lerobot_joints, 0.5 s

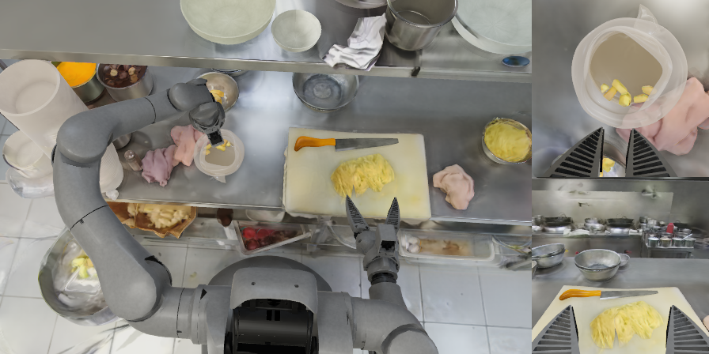R joints -127 4 9 -164 5 -17 7, 343 -261 212, 94 0 -35, 0 -100 1, 119. L joints -58 41 132 -94 12 -8 -50, 607 220 104, 30 5 -95, -41 91 -8, 32. Camera -47 6 1294, 38 2 -93, 6 -100 0
{"right_j1.pos": -127.1, "right_j2.pos": 4.1, "right_j3.pos": 8.8, "right_j4.pos": -163.6, "right_j5.pos": 4.6, "right_j6.pos": -17.1, "right_j7.pos": 6.8, "right_grip.pos": 99, "left_j1.pos": -58.0, "left_j2.pos": 41.3, "left_j3.pos": 132.5, "left_j4.pos": -93.5, "left_j5.pos": 12.3, "left_j6.pos": -8.3, "left_j7.pos": -49.6, "left_grip.pos": 27}

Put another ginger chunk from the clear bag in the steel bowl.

{"right_j1.pos": -127.1, "right_j2.pos": 4.1, "right_j3.pos": 8.8, "right_j4.pos": -163.6, "right_j5.pos": 4.6, "right_j6.pos": -17.1, "right_j7.pos": 6.8, "right_grip.pos": 99, "left_j1.pos": -57.2, "left_j2.pos": 38.8, "left_j3.pos": 134.0, "left_j4.pos": -95.2, "left_j5.pos": 14.2, "left_j6.pos": -11.0, "left_j7.pos": -50.4, "left_grip.pos": 22}
